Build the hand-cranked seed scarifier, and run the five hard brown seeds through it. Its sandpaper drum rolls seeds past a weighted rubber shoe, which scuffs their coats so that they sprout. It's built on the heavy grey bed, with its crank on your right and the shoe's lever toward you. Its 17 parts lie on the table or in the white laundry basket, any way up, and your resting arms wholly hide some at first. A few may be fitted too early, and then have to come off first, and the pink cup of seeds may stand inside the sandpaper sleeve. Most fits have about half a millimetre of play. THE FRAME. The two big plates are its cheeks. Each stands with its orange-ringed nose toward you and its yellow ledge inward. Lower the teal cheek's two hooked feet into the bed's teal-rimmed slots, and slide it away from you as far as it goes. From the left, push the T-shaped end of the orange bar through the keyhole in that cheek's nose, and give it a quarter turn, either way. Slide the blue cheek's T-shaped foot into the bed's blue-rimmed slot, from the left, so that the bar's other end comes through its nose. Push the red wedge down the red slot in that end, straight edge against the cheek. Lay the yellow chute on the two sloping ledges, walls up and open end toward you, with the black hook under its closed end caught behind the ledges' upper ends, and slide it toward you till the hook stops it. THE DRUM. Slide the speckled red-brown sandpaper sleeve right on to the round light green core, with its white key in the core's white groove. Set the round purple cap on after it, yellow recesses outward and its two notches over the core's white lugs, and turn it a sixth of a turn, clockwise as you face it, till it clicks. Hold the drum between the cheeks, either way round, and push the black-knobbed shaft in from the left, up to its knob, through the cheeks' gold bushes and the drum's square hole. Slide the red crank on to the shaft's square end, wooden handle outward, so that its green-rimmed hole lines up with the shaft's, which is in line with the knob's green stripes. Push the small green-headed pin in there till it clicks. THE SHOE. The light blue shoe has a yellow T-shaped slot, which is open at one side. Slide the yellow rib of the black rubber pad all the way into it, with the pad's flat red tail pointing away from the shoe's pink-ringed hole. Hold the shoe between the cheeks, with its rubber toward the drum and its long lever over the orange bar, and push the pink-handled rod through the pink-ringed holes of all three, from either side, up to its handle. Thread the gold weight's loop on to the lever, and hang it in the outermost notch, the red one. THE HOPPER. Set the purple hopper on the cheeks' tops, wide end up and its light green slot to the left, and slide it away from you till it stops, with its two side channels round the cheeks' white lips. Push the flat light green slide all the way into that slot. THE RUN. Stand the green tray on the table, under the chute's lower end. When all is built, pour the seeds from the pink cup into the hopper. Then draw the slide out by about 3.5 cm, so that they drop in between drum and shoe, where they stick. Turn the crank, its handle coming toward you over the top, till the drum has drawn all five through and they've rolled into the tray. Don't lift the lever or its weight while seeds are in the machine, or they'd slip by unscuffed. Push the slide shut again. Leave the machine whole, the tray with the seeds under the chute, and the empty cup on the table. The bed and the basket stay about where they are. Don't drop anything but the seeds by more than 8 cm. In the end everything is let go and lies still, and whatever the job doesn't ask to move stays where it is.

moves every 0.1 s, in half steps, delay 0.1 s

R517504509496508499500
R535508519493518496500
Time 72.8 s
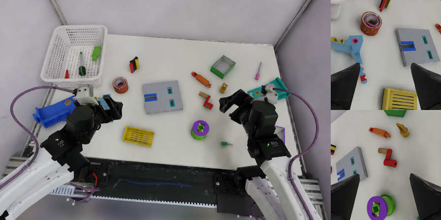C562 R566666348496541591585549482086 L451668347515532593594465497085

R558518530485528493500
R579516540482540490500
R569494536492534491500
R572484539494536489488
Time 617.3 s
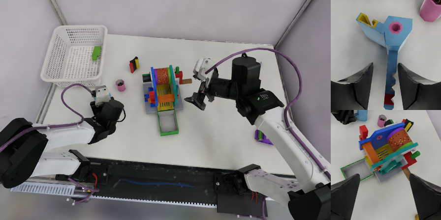C562 R521643351417537542534473590084 L438699357469549581594504534040

L523500509501510493500
L521500507500510492500
L520500506499510493500
L520502506499508493500
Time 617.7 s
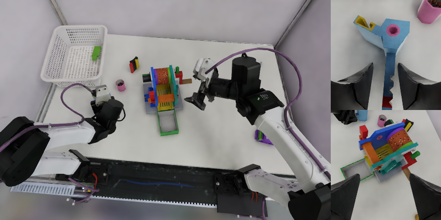C562 R521643351417537542534473590084 L439699358470549582595503533040

L516500504500506494500
L510500504501504496500
L507498504500502497460
L504498501500502500460
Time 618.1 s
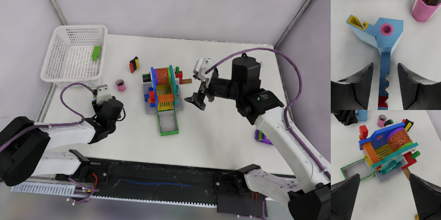C562 R521643351417537542534473590084 L441699358474550583595500530026

L500500500500500500474
L500500500500500500486
L500500500500500500486
L500500500500500500486
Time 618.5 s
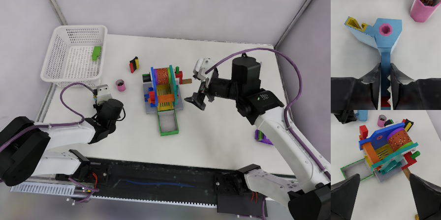C562 R521643351417537542534473590084 L441699358474550583595500530014

L500486500
L500472500
L500452500
L500434503
L504424510
L503428511
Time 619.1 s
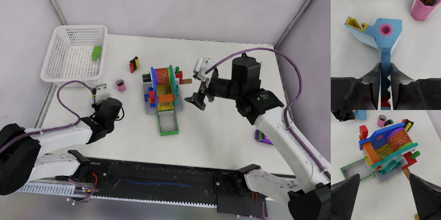C562 R521643351417537542534473590084 L441693357475551582596500529014

L501452507
L499470504
L500476506
L503472511504498499490
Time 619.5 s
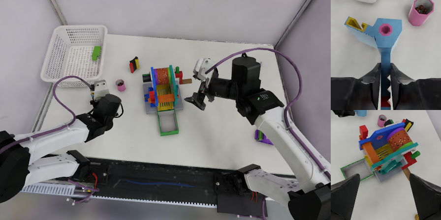C562 R521643351417537542534473590084 L440691356474553581596502529014

L504470513509498497490
L507468516509498497490
L506470514510498496490
L503476511507498499490
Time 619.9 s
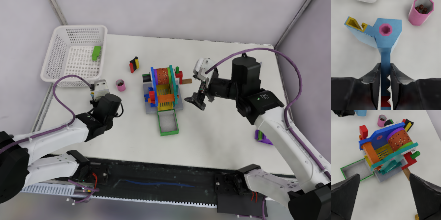C562 R521643351417537542534473590084 L441689357475552582596501529014

L500488506
L497496503
L496500501
L496500499
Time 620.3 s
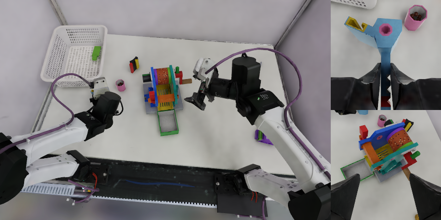C562 R521643351417537542534473590084 L442687358475551583596500529014

hold
hold
hold
hold
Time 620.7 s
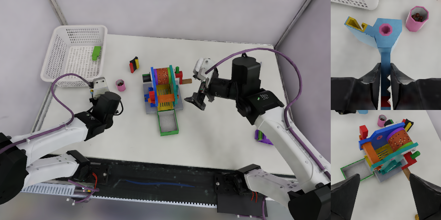C562 R521643351417537542534473590084 L441687358474550583595501530014

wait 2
L520504492499496499490
L538508485499492499490
L562510475499486496490
L570512471500478494490
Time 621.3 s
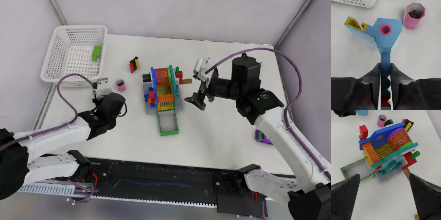C562 R521643351417537542534473590084 L447688357474551582596502529014

L563514467501472496490
L553514465503468497490
L534516464503466500490
L523514466504468501490
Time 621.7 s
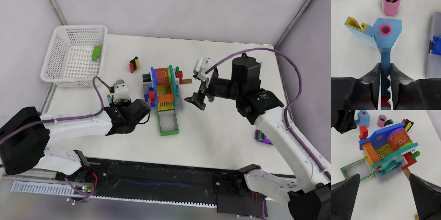C562 R521643351417537542534473590084 L462689353470552580594500535014

L502528473503472503490
L486542480504478504490
L472544486503484506490
L472536491504490507490
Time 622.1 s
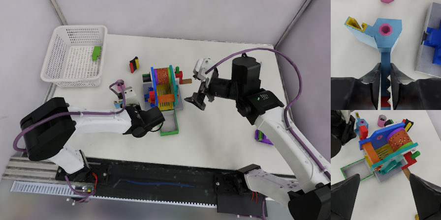C562 R521643351417537542534473590084 L467695351464553577590498543014

L472528494504492507490
L470530493503494509490
L468526490501496510490
L468522487501496510490
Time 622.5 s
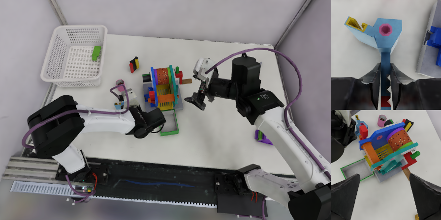C562 R521643351417537542534473590084 L467697351463552577589497545014

L469514488501496510536
L470512490501496510536
L468512490500496511532
L470516487498498510500
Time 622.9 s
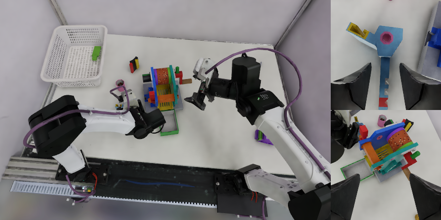C562 R521643351417537542534473590084 L466697352462550578589496545049

L472518486496498510500
L479514487496500507500
L489508494
L500498486
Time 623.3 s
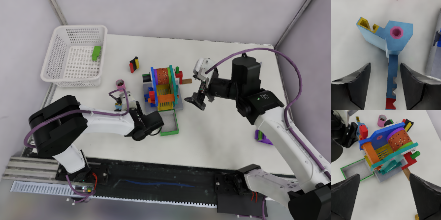C562 R521643351417537542534473590084 L463699350460550577589499546049

L509488477
L516478465
L523468461
L521466470
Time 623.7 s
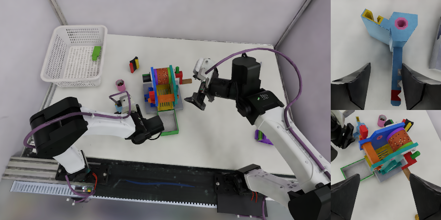C562 R521643351417537542534473590084 L465698346461550578590500544049

L516470473
L507476476499494501500
L509476477
L509476480
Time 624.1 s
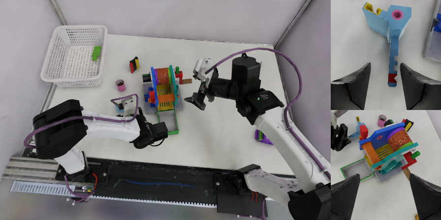C562 R521643351417537542534473590084 L467695342461549578589500545049

L509480483
L509480480
L512478477
L513482482
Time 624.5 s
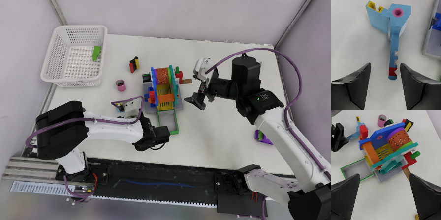C562 R521643351417537542534473590084 L468692339460548578589500546049

L507486487
L501492493493498501500
L503494494493498501500
L504494496494498500500
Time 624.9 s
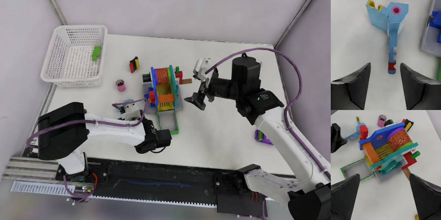C562 R521643351417537542534473590084 L469691338461548578589500545049

L504494496493498499500
L504496496493498499500
L501500496494498500500
L500500497
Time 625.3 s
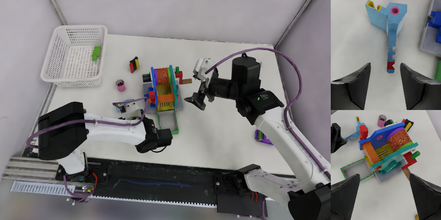C562 R521643351417537542534473590084 L469691338460549578589500545049

hold
hold
hold
hold
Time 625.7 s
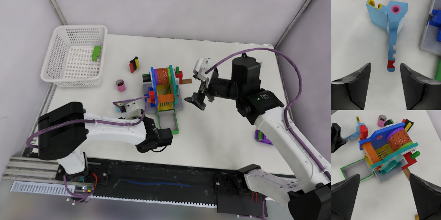C562 R521643351417537542534473590084 L469691337460550577589501546049

hold
L500488508493502499500
L501474516487504498500
L504448527477512494500
L512426535473520490500
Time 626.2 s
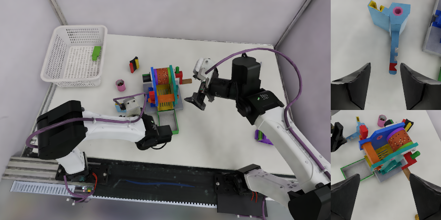C562 R521643351417537542534473590084 L468689339458554573588505547049

L514410540473532487500
L514406543473540490500
L508406545479550493500
L508404551484556496500
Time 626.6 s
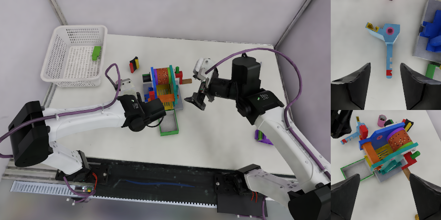C562 R521643351417537542534473590084 L467675346469566569593505537049

L508406559492562497500
L512404567497566497500
L516426579499566499505
L523444589501566499505
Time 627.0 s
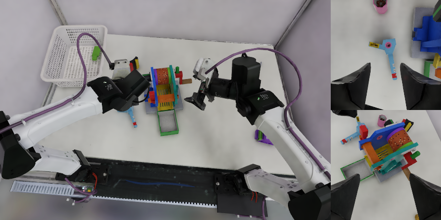C562 R521643351417537542534473590084 L463663354485571569599506515050

L530464574504556499500
L535482578506552497500
L539496585506550494500
L533502602507548493500
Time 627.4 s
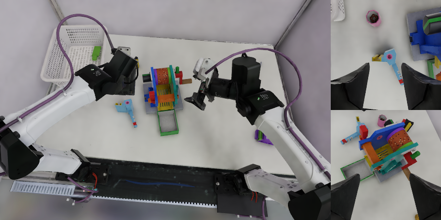C562 R521643351417537542534473590084 L463662363498575566599509494053

L533492585510538490500
L535494584513538487500
L533496588516538485500
L525504602516538485500
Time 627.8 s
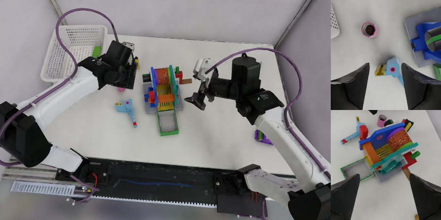C562 R521643351417537542534473590084 L462667373507578562598507480053

L523500589516532487500
L522502588518532487500
L519500588521534485500
L510508599523534483500
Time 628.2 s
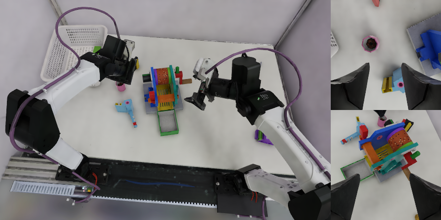C562 R521643351417537542534473590084 L460674382515579559595505470053

L512500586521528485500
L511500585523530486500
L511496585527532485500
L502498591527532485500
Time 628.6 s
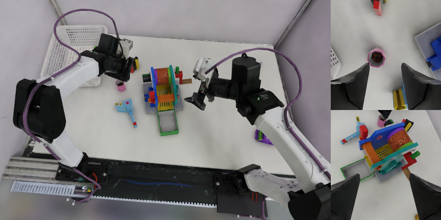C562 R521643351417537542534473590084 L456681390523579557592501461053

L504494575526526486500
L516492568524524487500
L528486562526522489500
L531486563526518489500
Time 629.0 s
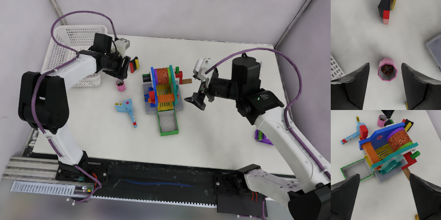C562 R521643351417537542534473590084 L454686396529578556589499455053

L524488558524516490500
L521484553523512492500
L524478550523510492500
L526474547523510492500
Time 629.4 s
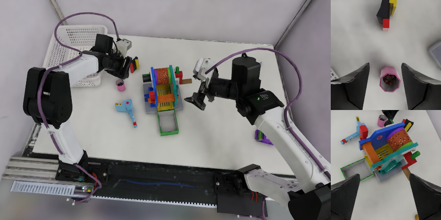C562 R521643351417537542534473590084 L454690400531577556588499452053

L529476544521510490500
L531478543521508490500
L532480544520508492500
L531476540520508492500
